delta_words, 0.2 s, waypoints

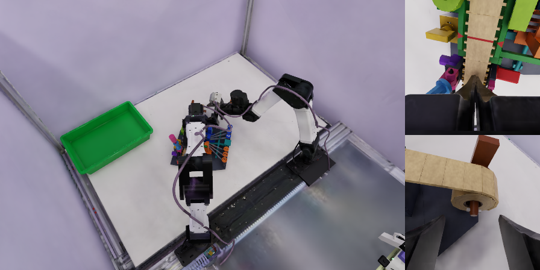R 20 997 801, -93 28 23, 16 -25 96, 79. L -67 944 560, -21 93 30, 97 24 -6, 0. Camera 1055, 0 83 55, 100 0 0

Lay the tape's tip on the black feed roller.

R right 21 up 47 away 6 tipaway 2 cw 3 open 1 L right 0 tipaway 0
